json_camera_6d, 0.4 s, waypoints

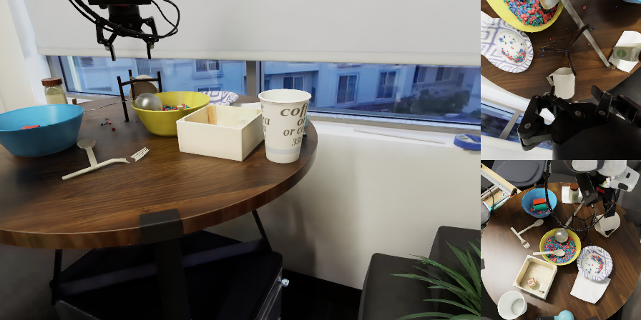R -291 -271 863, -1 84 54, -98 9 -15, 88. Camera 245, -2 -91 -42
{"arm": {"position": [-0.291, -0.271, 0.863], "rotation": [0.180, 0.534, -0.826, -0.984, 0.094, -0.154], "gripper": 0.088}}

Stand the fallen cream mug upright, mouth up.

{"arm": {"position": [-0.281, -0.258, 0.894], "rotation": [0.235, 0.535, -0.811, -0.972, 0.122, -0.201], "gripper": 0.088}}
